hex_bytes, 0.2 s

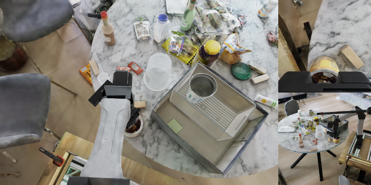R -24 684 135, -5 100 5, 63 -1 78, 12. Camera 749, 0 94 35, 100 0 0

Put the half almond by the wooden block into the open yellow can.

8007FB8058037FA800A4E
